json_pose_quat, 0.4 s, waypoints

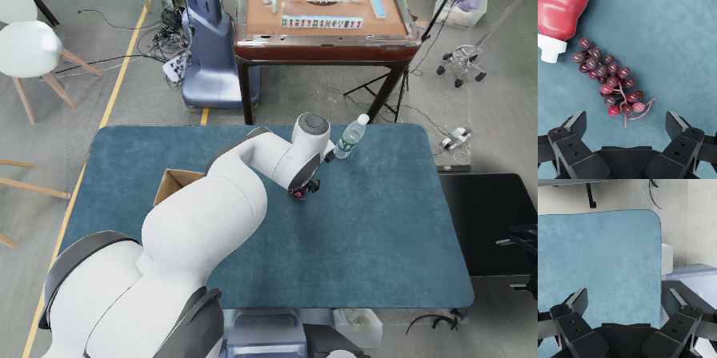R 321 -562 300, -3 0 -100, -100 0 3, 85. L 579 -107 112, 1 -3 -100, -76 -65 1, 85. Camera 257 -14 874, 38 2 -92, 6 -100 1
{"right": {"position": [0.321, -0.562, 0.300], "rotation": [0.012, 0.705, -0.709, -0.012], "gripper": 0.085}, "left": {"position": [0.579, -0.107, 0.112], "rotation": [0.014, 0.908, -0.419, 0.012], "gripper": 0.085}}

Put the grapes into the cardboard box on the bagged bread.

{"right": {"position": [0.321, -0.562, 0.299]}, "left": {"position": [0.587, -0.107, 0.028], "rotation": [-0.001, 0.909, -0.416, 0.001]}}
